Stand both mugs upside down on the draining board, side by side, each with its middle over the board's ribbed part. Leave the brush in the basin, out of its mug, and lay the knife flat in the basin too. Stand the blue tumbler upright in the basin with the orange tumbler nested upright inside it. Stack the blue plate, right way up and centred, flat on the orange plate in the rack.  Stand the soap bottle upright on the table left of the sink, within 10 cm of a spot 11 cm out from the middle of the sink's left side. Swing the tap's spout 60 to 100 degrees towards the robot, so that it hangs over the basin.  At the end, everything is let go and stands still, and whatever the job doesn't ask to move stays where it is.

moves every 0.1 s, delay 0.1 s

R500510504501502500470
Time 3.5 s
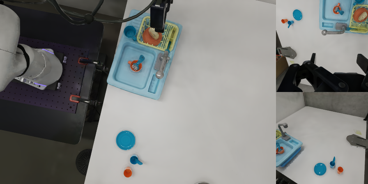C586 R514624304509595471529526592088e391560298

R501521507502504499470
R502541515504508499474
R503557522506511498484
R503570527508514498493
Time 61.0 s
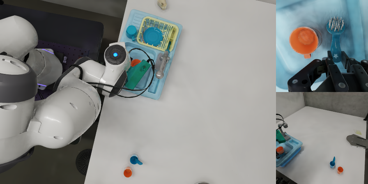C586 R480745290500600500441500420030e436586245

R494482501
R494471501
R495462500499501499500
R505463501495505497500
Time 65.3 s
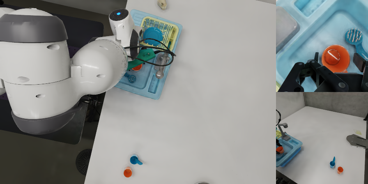C586 R496748297517592465410500457072e453590264

R500505502501500501460
R497495501500500501460
R494487501500500501460
R491469500500501501460
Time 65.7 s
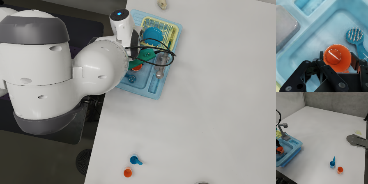C586 R497748297516592466410500457059e453590264

R488453500
R488435505
R488424509500500500490
R490424527499501500490
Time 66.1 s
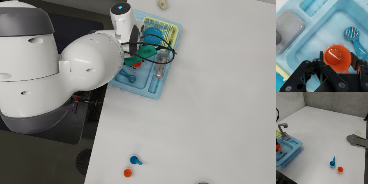C586 R497739301514593467408500460059e448584266

R491430541e442447558
R491443556497501499490e458462555
R492454564497501499490
R495462568497501499490
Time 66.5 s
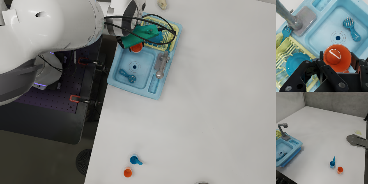C586 R496721317514594467407501463059e437572278

R500467571498502500490
R503476573499504501490
R503485576499505502490
R500510562500506503490
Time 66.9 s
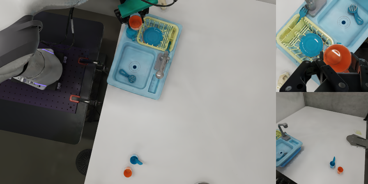C586 R496711339517592465407503463059e437571288

R498533547501506504490
R498553524501505505490
R501562509501504504490
R502554502501503504490
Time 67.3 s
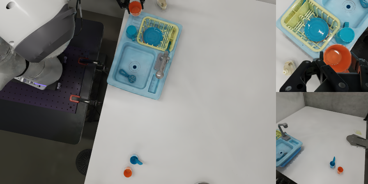C586 R496720353515592464406502466059e450581294

R502541501501502503490
R503526503
R504516505
R504506505
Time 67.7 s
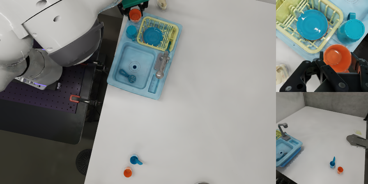C586 R495732353511592464405499468059e458589294

R503501504
R502500503
hold
hold
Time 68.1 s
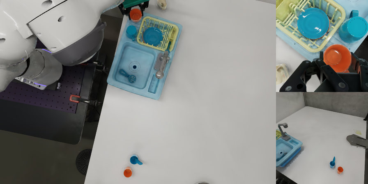C586 R496732354512592464405500468059e459590295

hold
R501499501501500500528
R501498500501500500527
R500497500501500500527
R500497501501500500519
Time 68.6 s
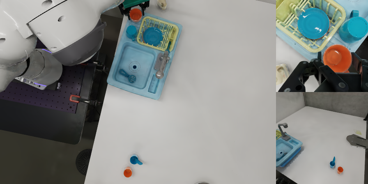C586 R496732354512592464405500468070e459590295

R501493501494497495511
R501489500488494490500
R501486500481492486500
R501482500476490483500
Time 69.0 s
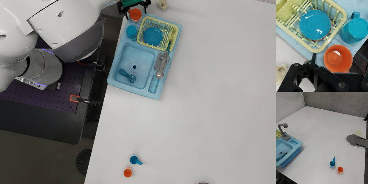C586 R496732353517590459406502465086e458590298

R502481500474490482500
R504481499474490481500
R505484498473491482500
R505488496473492483500
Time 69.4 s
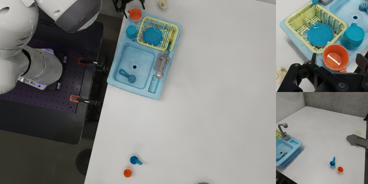C586 R496727354538572441412508453086e456592313

R505492496473494484500
R505495497472495485500
R504498498472495486500
R504500499471496486500
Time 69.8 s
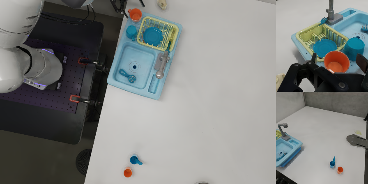C586 R497724353554545429418509443086e454599328

R503502499472497486500
R502504499472498486500
R500511497479500490500
R498518495486501494500
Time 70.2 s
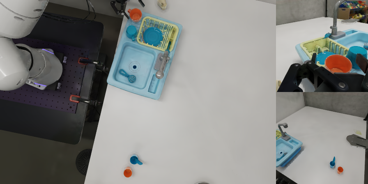C586 R498725353563516424423505437086e452613341

R498520494492502498500
R499517493496503500500
R499509494497503500500
R499502496498503500500
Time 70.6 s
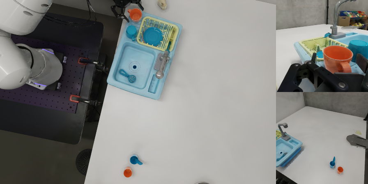C586 R498731352564508424423503436086e451623346

R498498497498503500500
R497496498
R496496497
R496497497
